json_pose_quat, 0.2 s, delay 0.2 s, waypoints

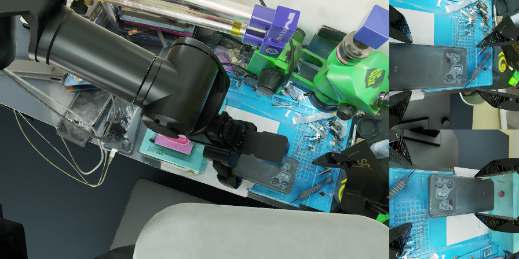R 268 -161 35, 1 60 -80, 100 -2 0, 92. L 272 -27 48, -1 -45 -89, -100 2 0, 80. Camera 151 55 838, 19 6 -98, 32 -95 0
{"right": {"position": [0.268, -0.161, 0.035], "rotation": [0.219, -0.678, -0.664, -0.225], "gripper": 0.092}, "left": {"position": [0.272, -0.027, 0.048], "rotation": [0.166, 0.681, -0.695, 0.161], "gripper": 0.080}}

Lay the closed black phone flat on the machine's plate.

{"right": {"position": [0.268, -0.162, 0.036], "rotation": [0.205, -0.724, -0.614, -0.237], "gripper": 0.052}, "left": {"position": [0.273, -0.023, 0.060], "rotation": [0.159, 0.705, -0.671, 0.168], "gripper": 0.066}}
